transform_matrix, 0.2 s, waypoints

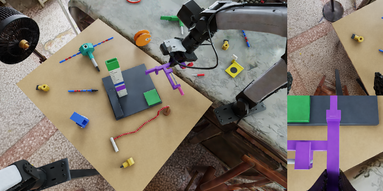R 249 -201 88, -5 55 -84, 100 5 -3, 12. L 268 446 308, 45 0 -89, 2 -100 1, 94. Camera -83 15 709, 36 -10 -93, -32 -95 -2
right matrix: -0.024 0.998 -0.050 0.249 0.836 0.047 0.547 -0.201 0.548 -0.028 -0.836 0.088; gripper: 0.012
left matrix: 0.892 0.020 0.452 0.268 0.021 -1.000 0.003 0.446 0.452 0.007 -0.892 0.308; gripper: 0.094

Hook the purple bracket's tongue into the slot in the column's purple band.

right matrix: -0.030 1.000 0.001 0.241 0.835 0.024 0.550 -0.173 0.550 0.017 -0.835 0.096; gripper: 0.006
